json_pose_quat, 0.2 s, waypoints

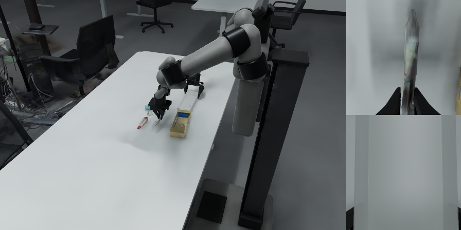R 312 -284 20, 0 50 -87, 100 -1 0, 75. L 392 27 60, 3 -5 -100, -100 -5 -3, 12. Camera -34 1058 870, 27 -77 -58, -95 -33 0
{"right": {"position": [0.312, -0.284, 0.020], "rotation": [0.182, -0.685, -0.680, -0.184], "gripper": 0.075}, "left": {"position": [0.392, 0.027, 0.060], "rotation": [0.008, 0.724, -0.690, 0.027], "gripper": 0.012}}

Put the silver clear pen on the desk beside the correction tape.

{"right": {"gripper": 0.068}, "left": {"position": [0.425, 0.031, 0.048], "rotation": [0.008, 0.710, -0.704, 0.027], "gripper": 0.000}}
